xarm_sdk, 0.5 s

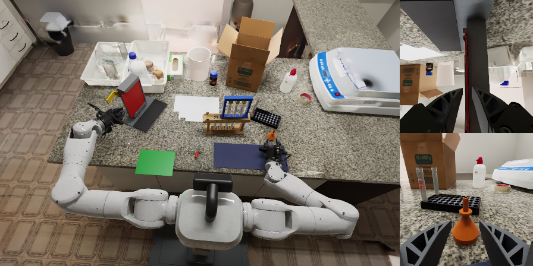R 483 -348 46, 98 -13 -13, -13 -99 0, 39. L 532 499 162, 87 -35 -34, 38 93 1, 23. Camera -166 30 1079, 54 3 -84, 8 -100 1
right.set_servo_cartesian([483.0, -348.2, 45.9, 179.3, -82.7, -6.8])
right.set_gripper_position(373)
left.set_servo_cartesian([531.8, 499.1, 161.6, 178.9, 69.8, 156.8])
left.set_gripper_position(221)

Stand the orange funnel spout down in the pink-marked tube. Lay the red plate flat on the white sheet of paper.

right.set_servo_cartesian([507.6, -352.4, 44.3, 182.3, -83.2, -10.0])
left.set_servo_cartesian([545.7, 493.0, 153.5, 180.0, 70.0, 157.8])
left.set_gripper_position(225)
